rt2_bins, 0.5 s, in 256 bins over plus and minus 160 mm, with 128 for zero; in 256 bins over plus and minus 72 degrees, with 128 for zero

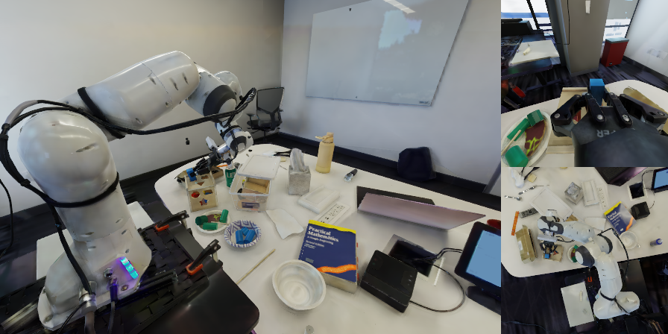R 405 366 168, -83 38 -42, 42 91 0, 30. Camera 0 -485 631, 62 65 -44, 72 -70 -2

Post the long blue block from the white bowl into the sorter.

0 125 130 121 128 128 128 255
